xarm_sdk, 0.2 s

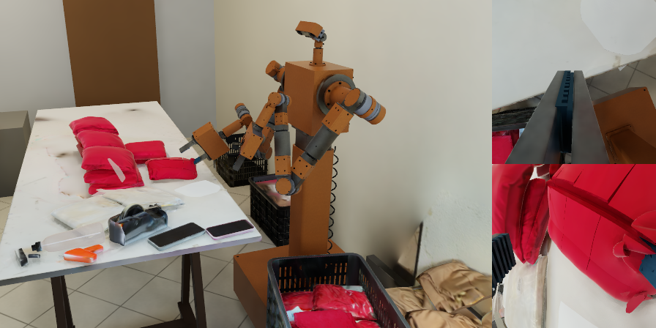R 528 -109 89, 82 -21 -53, -57 -31 -76, 86. L 415 183 130, 44 -16 -88, -34 -94 1, 0. Camera 950 1736 739, -32 -88 -34, -94 35 0
right.set_servo_cartesian([527.6, -108.7, 89.0, -124.7, -22.1, -89.9])
right.set_gripper_position(832)
left.set_servo_cartesian([415.1, 183.2, 129.6, 179.7, -28.0, -19.7])
left.set_gripper_position(0)

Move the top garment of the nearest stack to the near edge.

right.set_servo_cartesian([525.0, -107.5, 98.8, -124.9, -22.2, -89.9])
right.set_gripper_position(826)
left.set_servo_cartesian([415.1, 183.1, 129.7, 179.7, -28.0, -19.7])
